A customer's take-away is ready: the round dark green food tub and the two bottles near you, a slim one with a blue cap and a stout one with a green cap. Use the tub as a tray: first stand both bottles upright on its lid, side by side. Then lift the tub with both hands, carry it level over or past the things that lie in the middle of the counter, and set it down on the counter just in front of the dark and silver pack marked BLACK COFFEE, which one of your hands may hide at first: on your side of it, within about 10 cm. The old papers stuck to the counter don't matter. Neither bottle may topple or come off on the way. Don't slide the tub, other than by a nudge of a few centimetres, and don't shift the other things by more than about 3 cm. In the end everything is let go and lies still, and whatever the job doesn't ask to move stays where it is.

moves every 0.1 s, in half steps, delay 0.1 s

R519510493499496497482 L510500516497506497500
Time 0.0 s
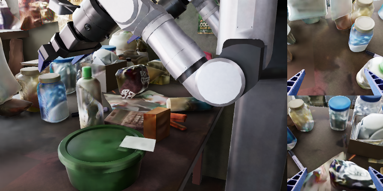C519 R484534518421558522526500596103e585528485 L440537420433560545556500583103e531530365

R538520487495494494482 L518500531495512494500
R569534481495492490489e582490525 L534498559490524491500e438486483
R585542474493488489500e610480530 L545502577485532487500e415478484
R602552467491484487500 L549500584483536486500
R609554467492484485500 L551500585484536485500
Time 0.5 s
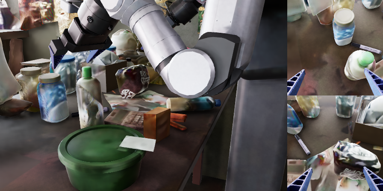C519 R498541512424564511518503598086e601526488 L448538432448569550570501571103e520527364

R613556468490484484500e619454489 L538498566489528488500e428472516
R611556467490484484500e615444485 L525496548494520492500e440470498
R612558470493486483500 L509500519494508498500
R611556465490486484500 L502500507
R613554466490486484500 Le480486477
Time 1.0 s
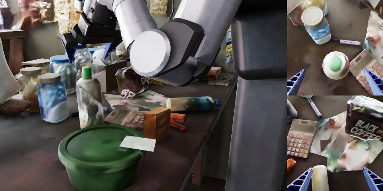C519 R525555503432573494503510599086e628514482 L456537445463576553582500558103e507522367

R614558468490486484500 Le475482471
R606554468490486484500
R601550472490488484500
R578538478493490489500
R559530485494494492500 Le479482475
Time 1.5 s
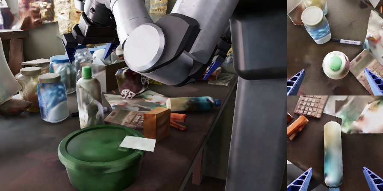C519 R551567494443579479491518598086e643499475 L456537445462576552582500558103e504520364

R530516492497498495500 Le479482475
R511506499
hold
hold
hold
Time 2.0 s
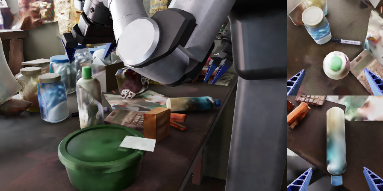C519 R557570493446581477489520597086e645496474 L455537445462576552582501558103e502518362

hold
hold
hold
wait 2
R491514495 L499512504
R481526492 L498524506
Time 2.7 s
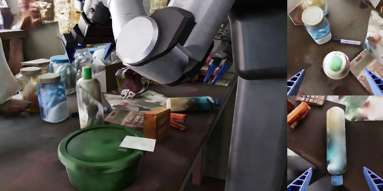C519 R557571493446581477490520597086e645497474 L455538445462576553581500558103e502518361

R461550484 L498550508
R448568480 L496568511
R443572474 L496584513e525514493
R445570475 L495590515e526514498
R460552481 L496582511
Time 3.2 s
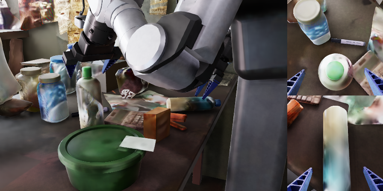C519 R547585489446581478490520597086e638507473 L453551448462576553581501558103e507521360

R473532487 L497570510
R487514496e495504517 L498548508
R494504498e504496522 L501536504
L502516501
L503508499
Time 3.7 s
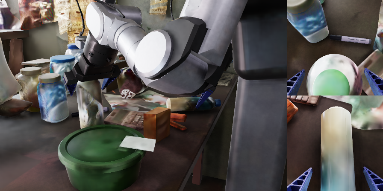C519 R542591487446581477490520597086e634510475 L452564451462576553581500558103e510523361

hold
hold
R498500499500500500460 L501502498500500500460
R498498499500500500460 L501500498500500500460
R498500499500500500460 L501500498500500500460
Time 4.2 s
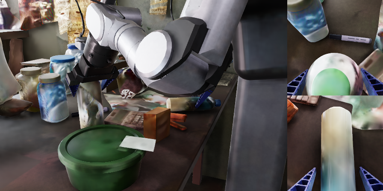C519 R542591487446581477490520597064e634510475 L452565451462576552581500558083e510523361

R500500500500500500460 L500500500500500500460
R500486500500500500460 L500486500500500500460
R500474500500500500460 L500472500500500500460
R494444498498502499460e510490514 L497440503
R491424495497504497490e509490518 L494416505
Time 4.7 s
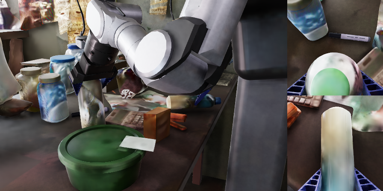C519 R542587486446581477490521597050e633511476 L453562450463578551581500558076e509522361

R462412480488514492490 L494392500
R439412467478524485490 L494382492
R411420456472530483490 L494394458
R405436450470532480490 L500416427
R399444440467534479490e361556545 L502454398
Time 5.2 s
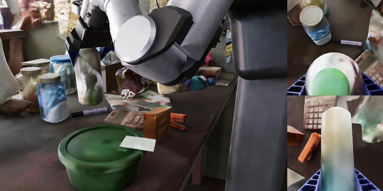C519 R530569478453584472515539591050e619519482 L454539444463577552582500557076e502517359

R401448440465536477490e361538545 L506476391e525476393
R408452440466534475490 L506490385e540472383
R407452434463536476490 L506490385
R419458435467534479490e398504500 L506492385
R434466442470530480490e422494507 L505492382
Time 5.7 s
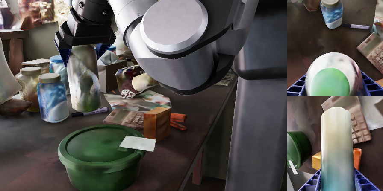C519 R507556462461583460554556562050e586528486 L456534416463577553582500557076e511512336

R455478461481520486490 L505494382
R469482472486512491490 L505496382
R488492486493506496490e488492526 L503520417
R495496494e503490543 L499544448
L502544480
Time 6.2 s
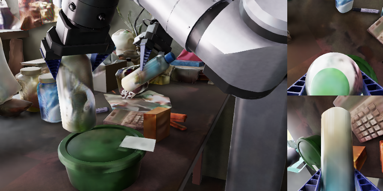C519 R499552454463581454568558545050e576527488 L458536391462576552582501557076e530508322

R497496497 L498532493
R498496499e502490534 L499520504
Re505486545 L499518502
L499512502
R499498497 L499508502
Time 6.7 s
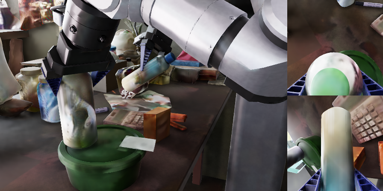C519 R499552455463581454568558546050e577525495 L458544389462577552582500558076e535510323

Re502488534
Re503486537
hold
hold
hold
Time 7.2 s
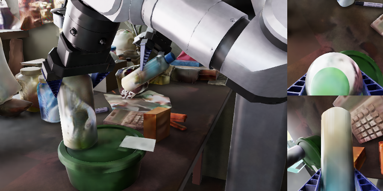C519 R499552454462581454567558546050e578524498 L458544389462576552582500558076e536510323

hold
hold
hold
hold
hold
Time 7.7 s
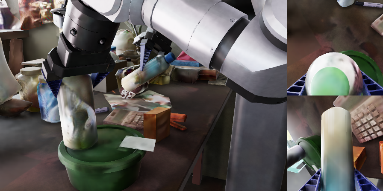C519 R499552454462580454568558546050e577524499 L458544389462576553582500558076e536510323

hold
R486496483494506494490 L501500498500500500523
R472492468486512490490 L501500498500500500523
R457486443478522483490e450494491 L500500500500500500520
R447482427472530475490e443492487
R445476406467532473490 L507492490
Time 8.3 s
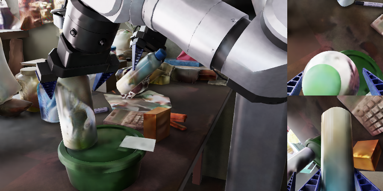C519 R492550446464578449579555529050e571524496 L458545389462576552582500558097e537510323

R445474393461536469490 L515486479
R458474385459538469490 L531476455
R466472385461538469490e479504447 L544466438
R486484429478520483490e489496495 L529478454e540482485
R498498479495502496490e493494523 L507494483e512494495
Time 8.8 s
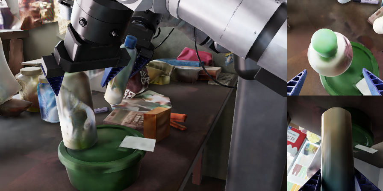C519 R481543420465568436593534485050e561524483 L464540381463576553582500558097e544506320

R495490455485516487490 L513520471510488476500
R494488450485516487490e497502489 L513520471510488474500e499494496
R503492470493502496490e496496513 L501510477503492490500e499496497
R498504506e494492532 Le500500500
R494486450485516489490 L511518470510488476500
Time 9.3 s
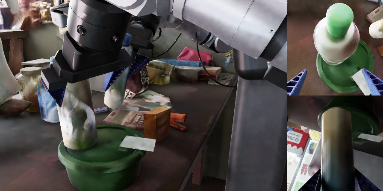C519 R480541412465566434594526476050e560524484 L466542376468578554577489562097e545505319

R494488450485516489490e497502489 L511518470510488476500e495494494
R506492468491502495490e493494515 L498508480502492492500e499496497
R495496456487516488490 L501532484511484472500
R497490449485516487490e499502483 L501534484511486470500e477500499
R507492471491502495490e494494513 L497516491504494489500e487502500
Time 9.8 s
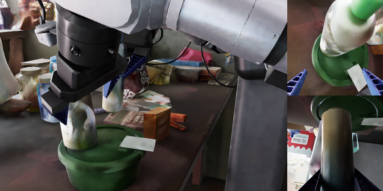C519 R478539401462561431591513461050e560524482 L468548370478579557566469568097e543504318

R497502503e490490532 Le500500500
R495490448485516489490 L500532485513486473500
R494522437482520484490 L502568467523470444500
R506554447485510489490e517508486 L497584457526462430500
R500566487496506492490e505500525 L497582476522470444500
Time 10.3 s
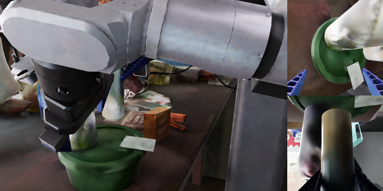C519 R477540392460556428588502452050e560524480 L468557365491576564543445571097e537505319

R504546495 L495580494517478459500
R498524499 L499556510509488478500
R502520501e492492527 L499534518504496493500
R503512499e486488533 L498514514
R500508500 L500506506e498492493
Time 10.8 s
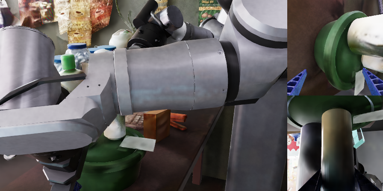C519 R477550391460556428587499451050e560523484 L468572365500571571518430569097e527508323

R500506500 Le497488489
R502506501 L501500496
R502506501
R502506501e498496508
R501506503e498496508
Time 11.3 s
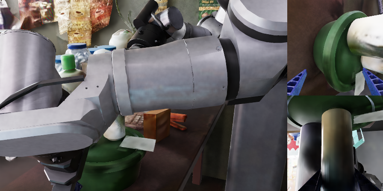C519 R477550390460556428587499451050e558522486 L468572366500570571518430569097e527508322

R501506503
R501504503
R501504503
R501504503
R501504503
R501504503
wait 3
R500502500502500501524 L500500500500500500475
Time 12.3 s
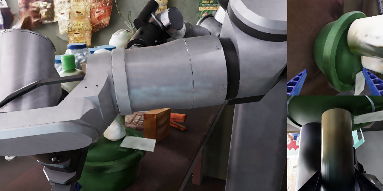C519 R477550390460556428587499451050e558522487 L468572366500570571518430569097e527507322

R500502500502500501525 L500500500500500500476
R500500500500500500521 L500500500500500500486
R497490495e485488521
R504486508e489484536
R514484523
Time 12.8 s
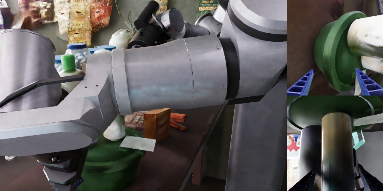C519 R478551391460557428587499451073e557521490 L468572366500570571518430569074e527507322

R525478548500490508500
R532476566502480515500
R516492555505466525500
R500498527503470524500
R490516524506468523500
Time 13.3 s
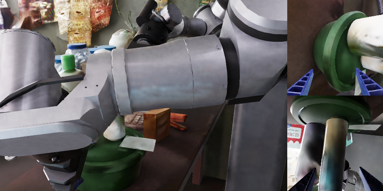C519 R484547402467554422594513468073e557515504 L468572366500570571518430569074e527507322

R495512517504470520500
R485520522508466528500
R490514514506470523500e479498481
R482518517506462529500e462494467 Le498492493
R481524519511448545500 Le498492493
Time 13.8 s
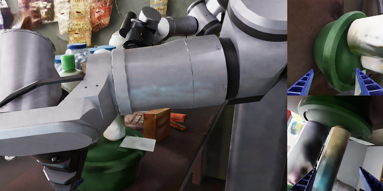C519 R484552406480551416593536501073e551511504 L468572366500570571518430569074e527507322

R475536528518446556500
R475534526521454561500
R478534525522460565500
R478534523524466570500
R479534521526472573500
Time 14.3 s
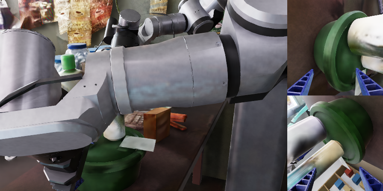C519 R480561412487558419549574545073e543508498 L468572366500571571518430569074e527506321

R481538515523474574500
R482544511521474575500
R481554481513486546500
R478564457505496516500
R480550456 L501522517
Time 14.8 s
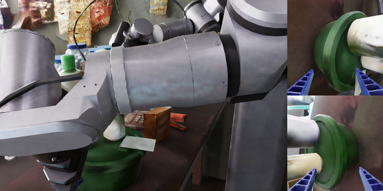C519 R474573412470559425493577563073e547512498 L468572366500570571518430569074e527507322

R484536478 L504542535
R485518487 L504536535
R489508488 L500520521
R489502496 L497508510
R492498500 L500504506
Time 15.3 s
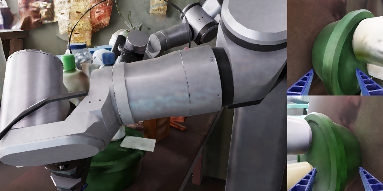C519 R472580406470559425493577564073e544513489 L469579371500571571518430569074e527509324

R493496502
R493496502
R493498502
R492498504
R495500503
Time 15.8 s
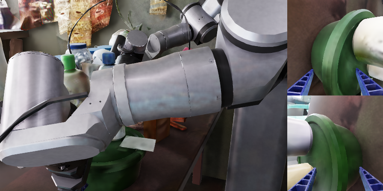C519 R472579406470559425493577564073e544513488 L469579371500570571518430569074e527510325

hold
hold
hold
hold
R501498498500500500460 L499498502500500500460
R501496496498500499460 L499498502500500500460
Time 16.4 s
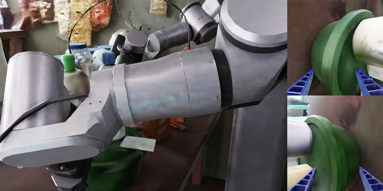C519 R471580406469559426493577564067e544513488 L468579371500570571518430569068e527510325

R500488487495498503460 L499492510504502501460
R501478477493498502460 L499488516506502500460
R501470477494498500460e493490510 L499480516506502500460
R503462478494498500460e491486516 L501472517506502500490
R501440475495498503460 L502448515506502502460
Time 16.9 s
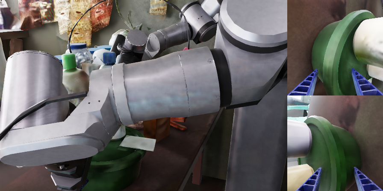C519 R471579407469559426494577564054e543512490 L468578371500570571518430569059e527509324

R503420470492498504460 L504430516506502502460
R505396476492496506460 L504408522506504502460
R510382482492496504460 L508396528506506502460
R520388496494498505490 L514402542506508502490
R527400506494500505490 L523416555506508502490
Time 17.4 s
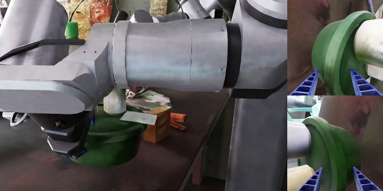C519 R472562409468559426495577564052e544507501 L469561373500570571518430569056e529505320

R539426523492502504490 L533440571506512502490
R544444534492504504490 L535458582506514502490
R554462550491506503490 L545476600506514500490
R556470561492508504490 L545484610506516500490
R560476564493510502490 L550486616506516500490
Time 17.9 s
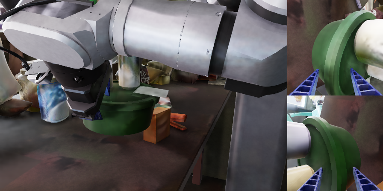C519 R482553425463559429499576564052e555502517 L476552389506570571523430568056e530505320

R558476564492510504490e598498547 L550486616508516502490
R559476566491510503490e605494541 L552484617508516500490
R559476566491510501490 L553484619506518500490
R557476568493512502490 L551482618508518500490
R557476568492512504490 L553482619508516500490
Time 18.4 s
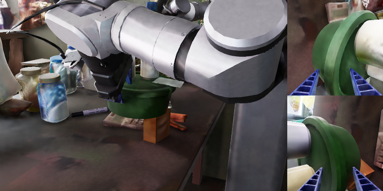C519 R496553449455560433506576564051e580497530 L486552414514571569531430565055e525511327

R557478568492512504490 L556482618509516499490e472540565
R555480567493512502490 L556482618509516499490e471538573
R555482567493510502490e588460500 L558480618509516499490
R555482567493510502490e584464492 L558480618508516500490
R557484568492512500490 L560480619509518499490
